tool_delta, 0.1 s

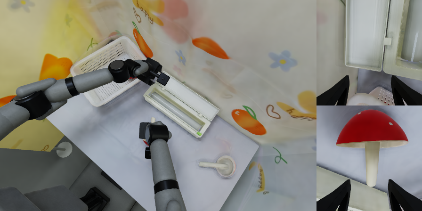R -23 798 127, 2 98 21, -100 0 6, 47. L -9 751 371, 40 91 12, -51 33 -79, 54. Camera 897, 0 96 29, 100 0 0

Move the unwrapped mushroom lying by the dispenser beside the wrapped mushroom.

R491504532499499501501 L500500500500500500501
